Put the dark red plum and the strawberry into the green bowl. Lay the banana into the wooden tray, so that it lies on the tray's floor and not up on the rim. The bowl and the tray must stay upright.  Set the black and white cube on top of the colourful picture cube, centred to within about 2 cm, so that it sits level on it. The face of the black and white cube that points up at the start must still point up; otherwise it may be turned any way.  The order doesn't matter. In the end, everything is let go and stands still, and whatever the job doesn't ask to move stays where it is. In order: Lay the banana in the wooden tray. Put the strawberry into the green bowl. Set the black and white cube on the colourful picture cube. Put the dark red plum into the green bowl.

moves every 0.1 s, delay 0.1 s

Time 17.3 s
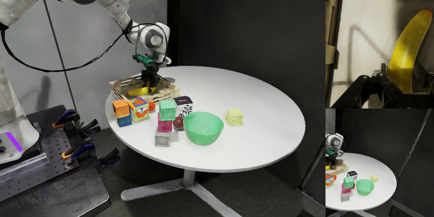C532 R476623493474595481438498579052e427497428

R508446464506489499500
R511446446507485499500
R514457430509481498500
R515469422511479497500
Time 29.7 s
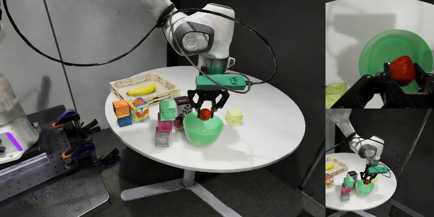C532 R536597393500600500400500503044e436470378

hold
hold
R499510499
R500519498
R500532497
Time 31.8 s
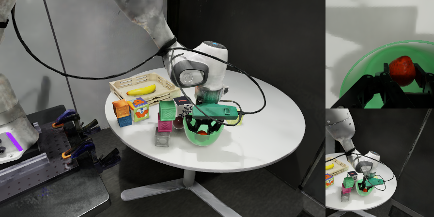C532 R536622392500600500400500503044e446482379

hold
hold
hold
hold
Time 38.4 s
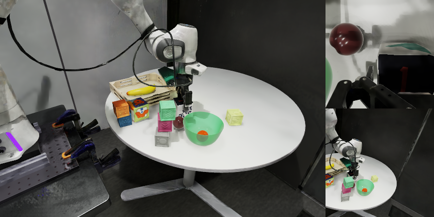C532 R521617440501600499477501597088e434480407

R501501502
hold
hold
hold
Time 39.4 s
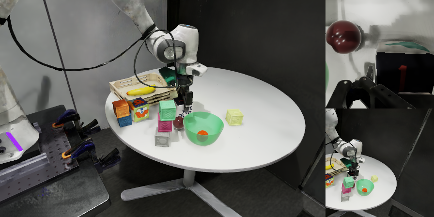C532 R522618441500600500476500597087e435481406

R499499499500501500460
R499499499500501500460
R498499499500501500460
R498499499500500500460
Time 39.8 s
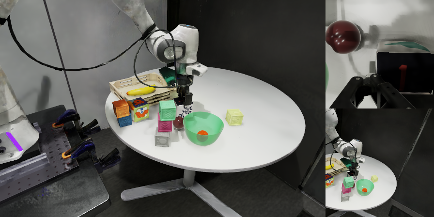C532 R522618441500600500476500597066e435481406

R498499498499500500460
R499499498
R498492498
R497485498
R492470498
R487457498
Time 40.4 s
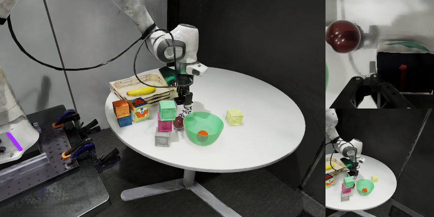C532 R522617441500600501476499597066e434479406

R469443497499498500490
R453435496499496500490
R434439494498492500490
R421445491498488500490
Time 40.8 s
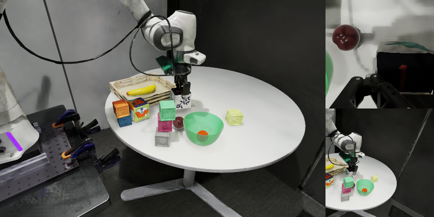C532 R517604443501600502474498597066e428471403

R415456489497485500490
R414465487497483500490
R423472488498482499490
R432477489499482498490
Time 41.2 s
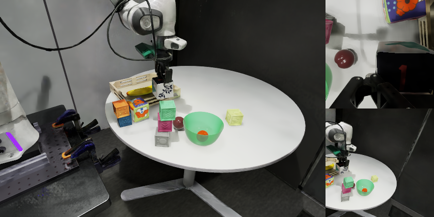C532 R496592443498600501463499593066e414457397

R446481491500484497490
R457484492500486497490
R473488494500490496490
R487491495500494496490
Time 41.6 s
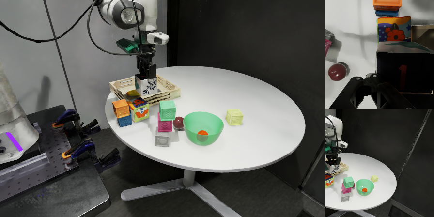C532 R479588442497600500451498587066e404450391

R496494496500496496490
R500496497500497496490
R502497498500497496490
R502497498500497496490
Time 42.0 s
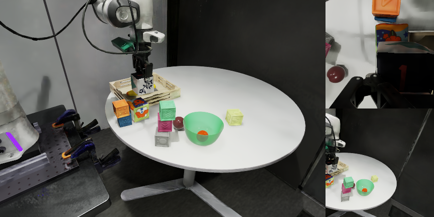C532 R477587441497600500449499586066e401449389

R501497498500498497490
R500497499
R499497499
hold
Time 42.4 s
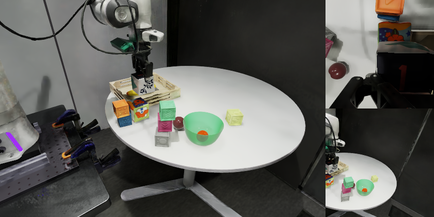C532 R477586441500600500447500585066e401448388

hold
hold
hold
R501501500
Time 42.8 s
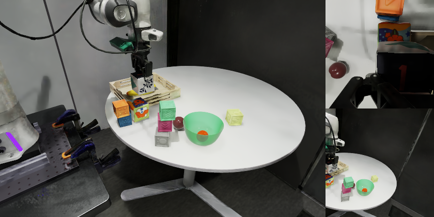C532 R477586441500600500447500585066e400448388

R501501500
hold
hold
hold
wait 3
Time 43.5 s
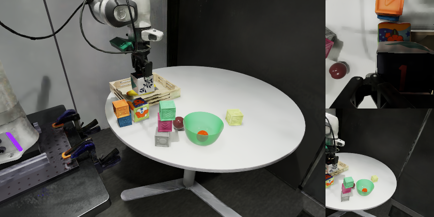C532 R477586441500600500447500585066e400448388

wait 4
R494505497
R488509492
R482518489
R479525487
R483528490
R489529494
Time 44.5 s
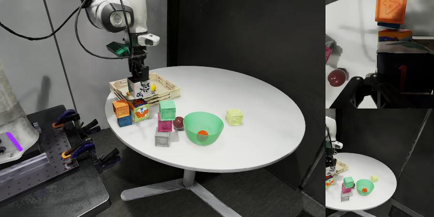C532 R473591438500600500447500585066e400448388

R495524498
R499519500
R500512501
R501506501
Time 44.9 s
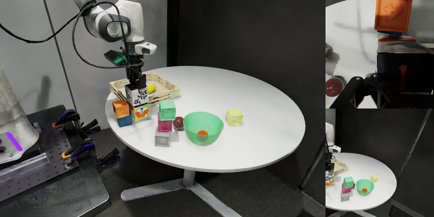C532 R471598436500600499447501585066e403450391

R501502502
R501500502
R500499502
R500499502
R500500502
R500500502
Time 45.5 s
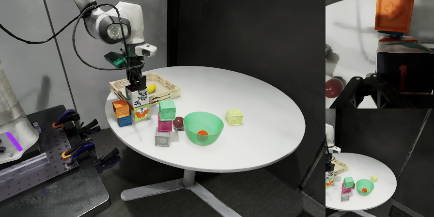C532 R471599436501600499447501585066e404450391

hold
hold
hold
hold
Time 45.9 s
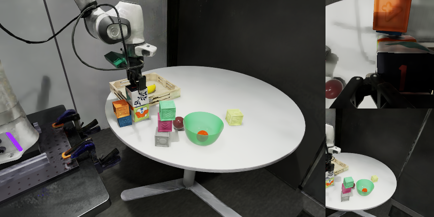C532 R471598437500600500448500585066e404450391

hold
R500500500500499500522
R500500500500499500522
R500499500500499500522
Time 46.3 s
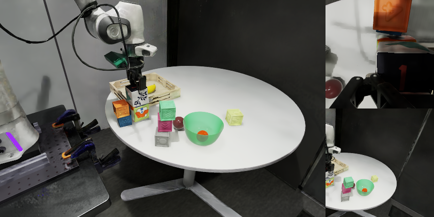C532 R471598437500600500447500585070e404450391

R500499500500500500515
R500499500500500500505
hold
R500491500
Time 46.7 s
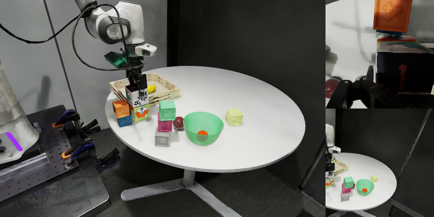C532 R471598437500600500447500585088e403450391

R500482500
R501466499
R500452498
R511442492497495502500
R522438485495490502500
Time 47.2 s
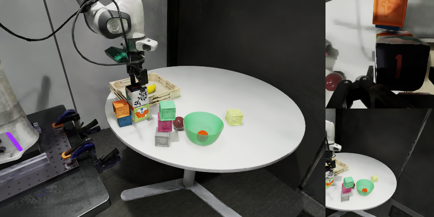C532 R472592438501600502446499584088e401449389

R540456476492481503500
R554478470489474504500
R562503468487468505500
R567520469485465506500
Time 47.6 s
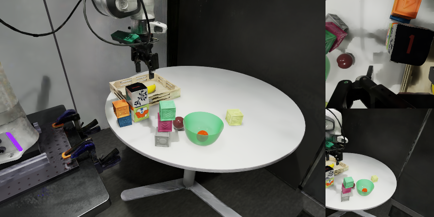C532 R482578435499600499432501573088e399447385

R569532472483463507500
R570537473483462507500
R565542477483462506500
R559545478483462506500
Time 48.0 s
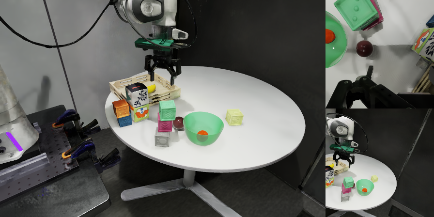C532 R500585427498599487410503543088e412454392

R545546482483463506500
R534545486484464506500
R523538491486470504500
R516531494488475503500
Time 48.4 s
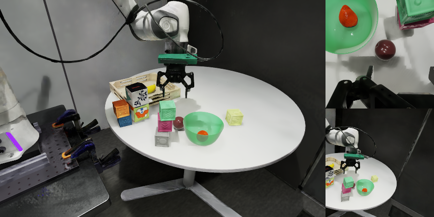C532 R512599423499597475400501508088e424465399

R512518496491484501500
R511507498494491499500
R510500498496495498500
R509497498497497498500
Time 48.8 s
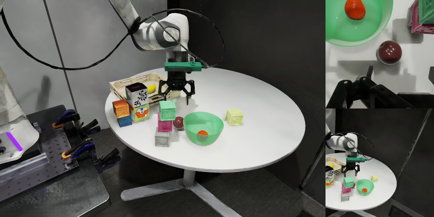C532 R513606422500595469400498492088e428470402

R508496497497497498500
R507497497497498498500
R505498497497499498500
R503499497
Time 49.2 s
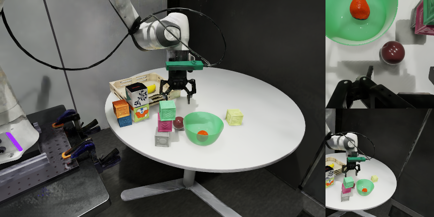C532 R515605422502595468401499490088e429470402

R502500498
hold
hold
hold
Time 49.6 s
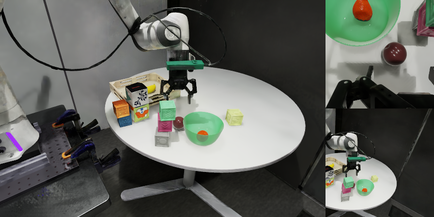C532 R515605422503594467401499489088e429470402

hold
hold
hold
hold
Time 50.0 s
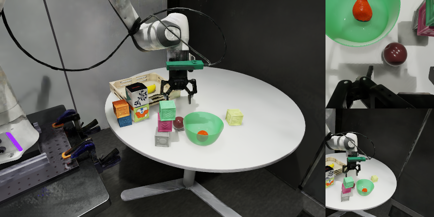C532 R515605422503594467401500490088e429471402

hold
R499503498500500501482
R499507497500500501482
R500517493500500501485
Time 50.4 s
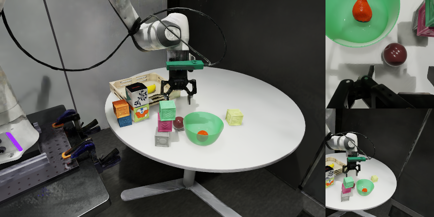C532 R515606422503594466400500490080e429471402

R501527489
R503536487
R505542487
R506541489
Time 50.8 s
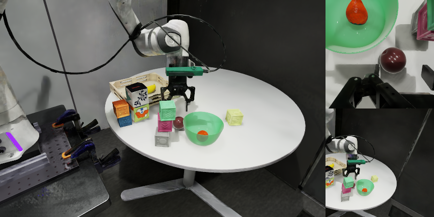C532 R514612418501593464400498491070e431474403

R507537491502499498500
R507527495502499498500
R507520498503499498500
R506511501503499498500
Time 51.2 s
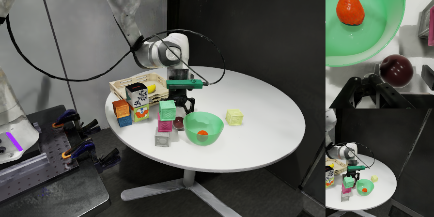C532 R514622415501593464400497490070e435479405

R506506502503499498500
R505503502503499498500
R505502502503500498500
R504502502503500498500
R504503502503500498500
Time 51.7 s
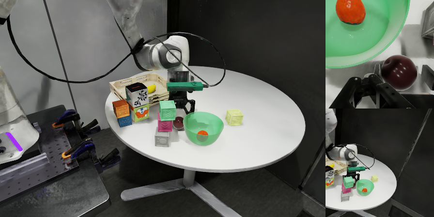C532 R515623415502593464401498490070e436480405

R502503501
R500503500
R498502500
R497501501
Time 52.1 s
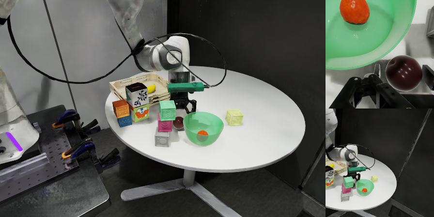C532 R517624414503594466400500490070e436481404

R496500502
R496499502
R497499501
R498498500
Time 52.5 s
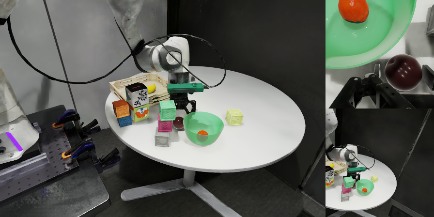C532 R516625415503594466401500490070e436481404

R499498499
R499497499
R499497499
R499497500
R499497500
R499498500
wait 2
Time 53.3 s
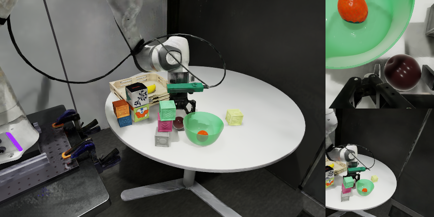C532 R516624415503594466400500490070e436480404

hold
hold
hold
R500500500500500500460
R500500500500500500460
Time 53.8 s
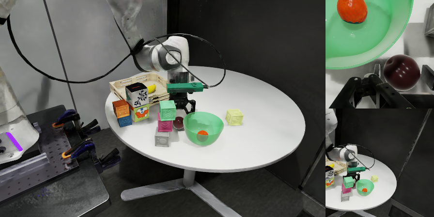C532 R516624415503594466400500490068e436480404

R500500500500500500460
R500499500500500500460
R500499500500500500460
R500499500500500500460
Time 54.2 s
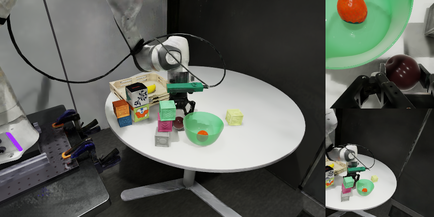C532 R516624415503594466400500490054e436480404

R500499500500500500460
hold
R500493503
R500487505
R499473510
R497461513
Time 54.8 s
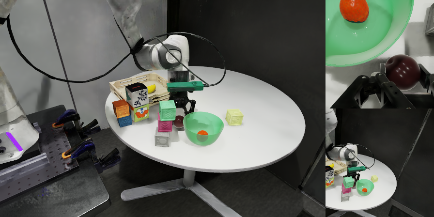C532 R517622416504594467401501490054e435479404

R496444516
R496430518
R505426509502500503490
R516428499505500503490
